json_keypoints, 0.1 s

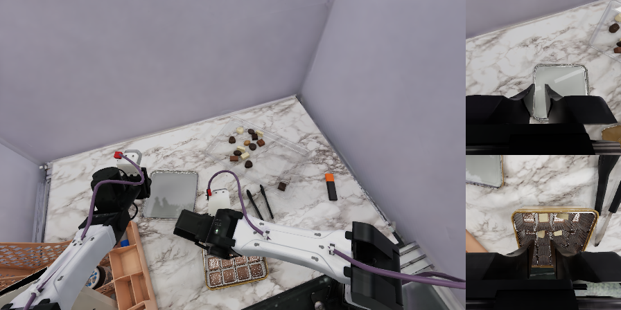R 251 -18 84, 35 -5 -94, -17 -99 -1, 36. L 516 169 97, 80 -29 -53, -35 -94 0, 26. Camera 125 -10 756, 50 -17 -85, -34 -94 -1
{"right": {"points": [209.3, -12.0, 196.0, 255.6, 9.5, 83.8, 246.3, -45.5, 83.4]}, "left": {"points": [420.6, 204.3, 160.0, 508.2, 147.6, 96.4, 524.2, 190.7, 96.6]}}

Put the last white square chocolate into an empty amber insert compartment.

{"right": {"points": [231.1, -36.9, 231.3, 276.6, -11.8, 119.7, 272.6, -66.6, 119.3]}, "left": {"points": [420.6, 204.1, 160.2, 508.2, 147.3, 96.7, 524.3, 190.7, 96.9]}}
